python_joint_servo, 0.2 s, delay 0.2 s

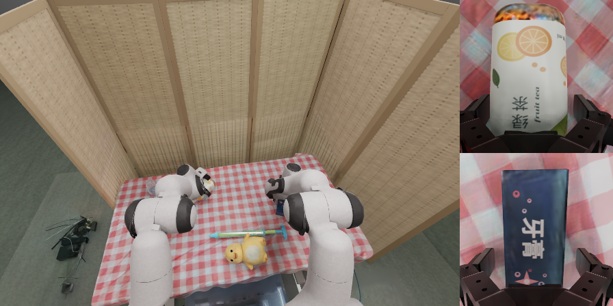R joints 1 32 -6 -119 7 150 -38, 580 -311 21, 0 0 -100, -31 -95 0, 82. L joints -3 42 -4 -105 -25 159 16, 686 162 21, 22 -22 -95, -69 -72 0, 81. Camera -47 25 1131, 69 -3 -72, -5 -100 -1
right.servo_j([0.012, 0.557, -0.113, -2.074, 0.127, 2.621, -0.669])
right.gripper.move(0.082)
left.servo_j([-0.046, 0.728, -0.073, -1.838, -0.435, 2.780, 0.273])
left.gripper.move(0.081)

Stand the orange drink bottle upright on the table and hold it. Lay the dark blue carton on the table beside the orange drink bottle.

right.servo_j([0.013, 0.554, -0.113, -2.075, 0.126, 2.620, -0.668])
right.gripper.move(0.024)
left.servo_j([-0.057, 0.725, -0.060, -1.837, -0.429, 2.773, 0.264])
left.gripper.move(0.021)
